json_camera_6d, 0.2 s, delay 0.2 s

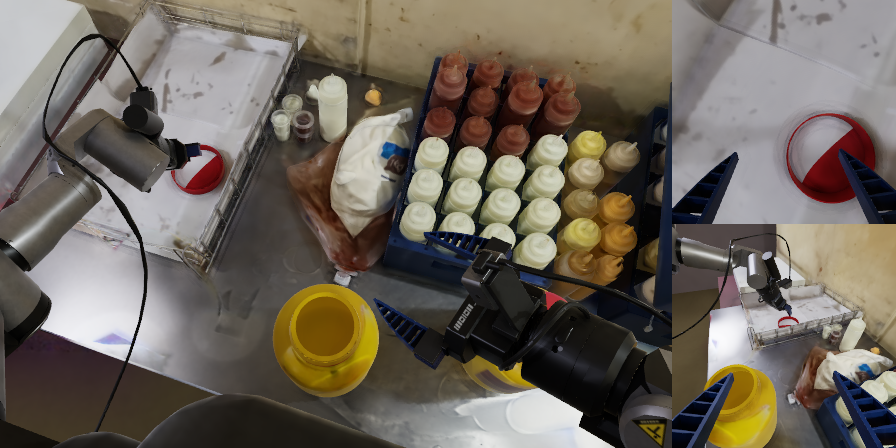R 89 59 596, -73 -36 58, 61 -73 30, 101. L -339 -131 985, -10 -9 99, 98 -16 8, 101. Camera 925, 0 -41 -91
{"right": {"position": [0.089, 0.059, 0.596], "rotation": [-0.319, -0.572, -0.756, 0.609, -0.735, 0.299], "gripper": 0.101}, "left": {"position": [-0.339, -0.131, 0.985], "rotation": [-0.149, -0.983, -0.106, 0.984, -0.158, 0.084], "gripper": 0.101}}

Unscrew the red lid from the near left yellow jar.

{"right": {"position": [0.227, 0.110, 0.639], "rotation": [-0.260, -0.724, -0.639, 0.838, -0.498, 0.224], "gripper": 0.102}, "left": {"position": [-0.339, -0.131, 0.985], "rotation": [-0.149, -0.983, -0.106, 0.984, -0.159, 0.084], "gripper": 0.102}}
